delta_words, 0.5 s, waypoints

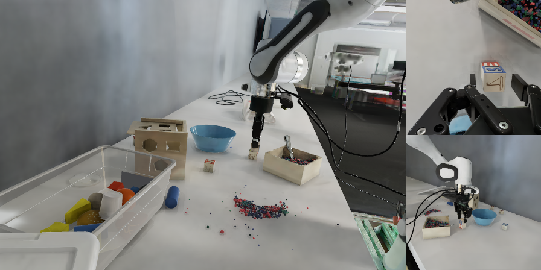R 213 304 926, 0 100 0, -26 0 -97, 56. Camera 363, 3 30 95, 100 -9 0

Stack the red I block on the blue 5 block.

R left 38 up 56 near 35 tipaway 0 close 1
